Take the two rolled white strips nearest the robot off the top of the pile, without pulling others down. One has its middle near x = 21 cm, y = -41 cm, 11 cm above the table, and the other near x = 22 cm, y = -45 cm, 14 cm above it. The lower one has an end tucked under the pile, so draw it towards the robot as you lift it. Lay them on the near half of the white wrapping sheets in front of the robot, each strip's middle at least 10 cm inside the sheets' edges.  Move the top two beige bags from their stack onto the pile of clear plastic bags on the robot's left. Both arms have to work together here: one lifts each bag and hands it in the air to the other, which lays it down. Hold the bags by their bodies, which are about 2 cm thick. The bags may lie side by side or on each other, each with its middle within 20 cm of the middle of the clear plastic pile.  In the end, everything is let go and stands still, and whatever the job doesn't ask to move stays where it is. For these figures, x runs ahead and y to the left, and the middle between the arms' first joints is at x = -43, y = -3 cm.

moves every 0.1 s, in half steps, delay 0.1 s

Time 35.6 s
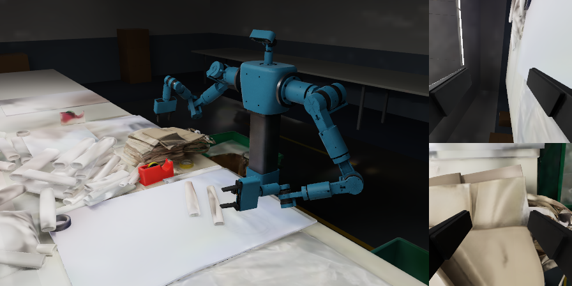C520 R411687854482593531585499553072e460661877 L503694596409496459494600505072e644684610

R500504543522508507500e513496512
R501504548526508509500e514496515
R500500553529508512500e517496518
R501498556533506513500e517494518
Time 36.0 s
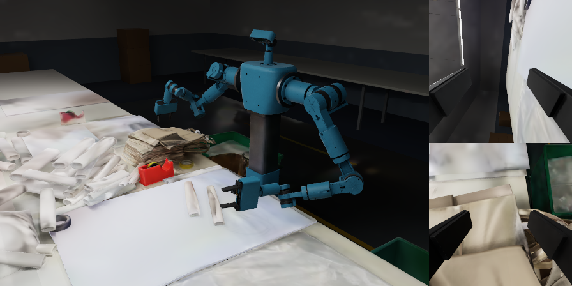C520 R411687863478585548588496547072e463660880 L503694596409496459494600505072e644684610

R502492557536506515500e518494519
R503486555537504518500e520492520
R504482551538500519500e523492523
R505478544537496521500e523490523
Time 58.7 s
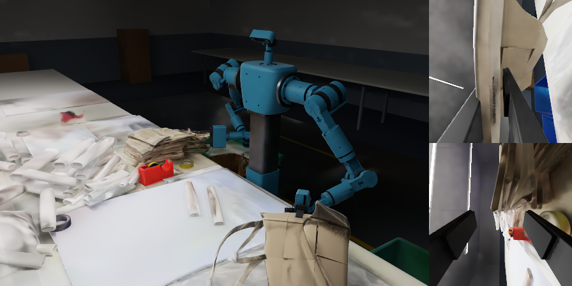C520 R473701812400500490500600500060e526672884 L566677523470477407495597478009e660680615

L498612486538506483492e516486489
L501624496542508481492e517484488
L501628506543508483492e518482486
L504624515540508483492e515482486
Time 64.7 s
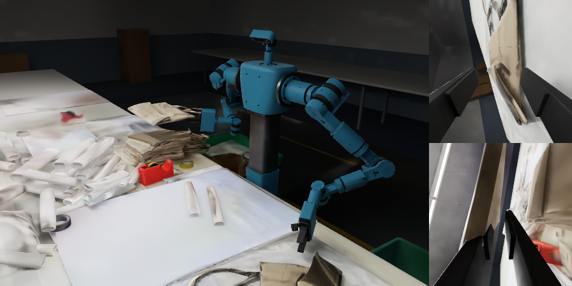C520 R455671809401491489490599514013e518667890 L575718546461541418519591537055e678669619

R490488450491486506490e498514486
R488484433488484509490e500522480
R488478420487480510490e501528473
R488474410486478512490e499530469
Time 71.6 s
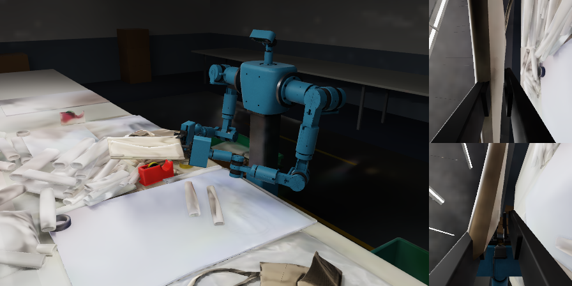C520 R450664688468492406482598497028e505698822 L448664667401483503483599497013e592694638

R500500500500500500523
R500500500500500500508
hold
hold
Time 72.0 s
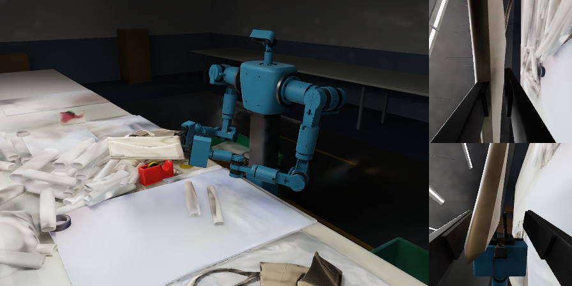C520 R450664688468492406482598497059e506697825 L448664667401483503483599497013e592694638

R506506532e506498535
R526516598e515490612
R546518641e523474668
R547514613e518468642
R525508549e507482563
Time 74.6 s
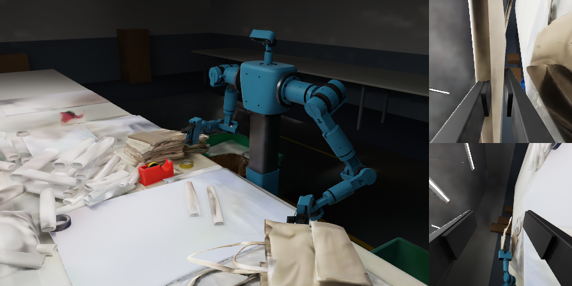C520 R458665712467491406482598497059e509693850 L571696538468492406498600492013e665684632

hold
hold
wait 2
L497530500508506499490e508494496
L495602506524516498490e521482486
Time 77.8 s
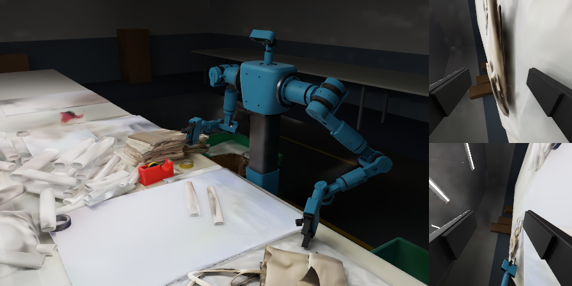C520 R458665712467491406482598497060e509693850 L583721562459534415517594530072e685672640

hold
hold
hold
hold
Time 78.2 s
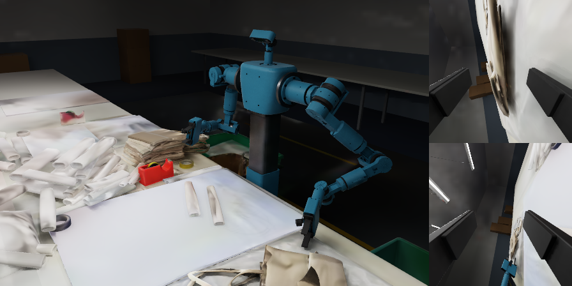C520 R458665712467491406482598497060e509693850 L583721562459534415517594530072e685672640

hold
hold
hold
hold
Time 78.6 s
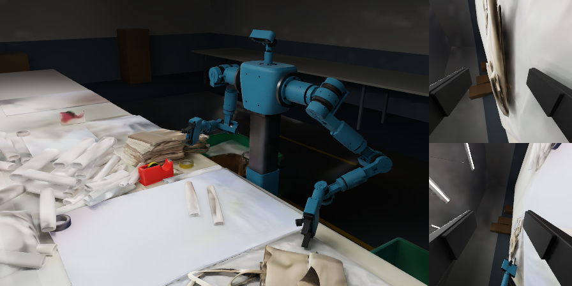C520 R458665712467491406482598497060e509693850 L583721562459534415517594530072e685672640

hold
hold
hold
hold
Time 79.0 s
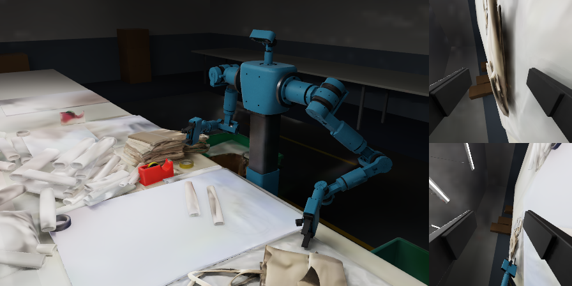C520 R458665712467491406482598497060e509693850 L583721562459534415517594530072e685672640

done
